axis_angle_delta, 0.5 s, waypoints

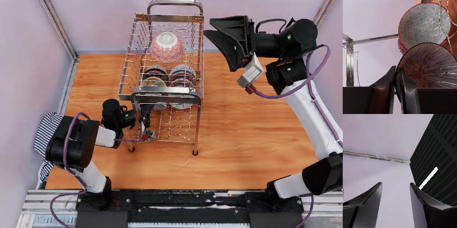R 296 -48 542, -6 99 13, -32 -15 94, 41. L 350 123 156, 43 -90 -10, 4 13 -99, 7. Camera -189 30 962, 51 3 -86, 1 -100 -3

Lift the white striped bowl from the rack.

right position: 0.0 0.0 0.0; rotation: 0.08 0.74 0.67 0.1; gripper: 4.2
left position: 0.3 0.4 1.3; rotation: -0.19 -0.80 0.58 3.3; gripper: 0.0
